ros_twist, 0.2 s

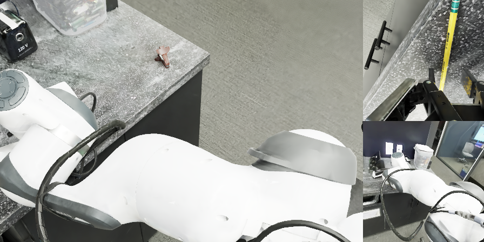R 826 191 25, 31 -22 -92, 79 60 13, 39. Camera 226 400 818, 43 -45 -78, -72 -69 0

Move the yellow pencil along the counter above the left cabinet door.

twist: {linear: {x: -0.031, y: 0.045, z: 0.137}, angular: {x: -0.02, y: -0.01, z: 0.00}}
gripper: {position: 0.065}
